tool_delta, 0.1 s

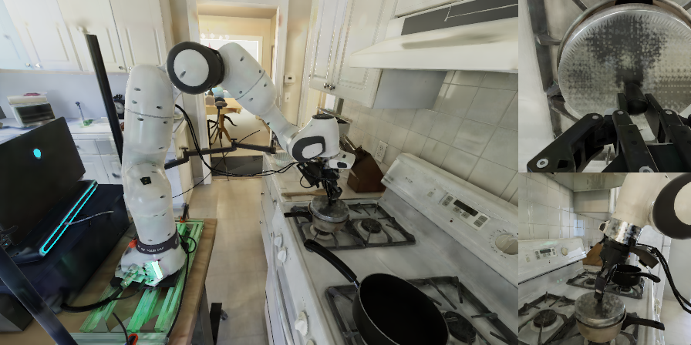R 304 478 695, 29 96 5, -20 1 98, 22. Camera 614, 1 47 88, 100 -3 0

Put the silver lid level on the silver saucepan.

R500500500500500500484
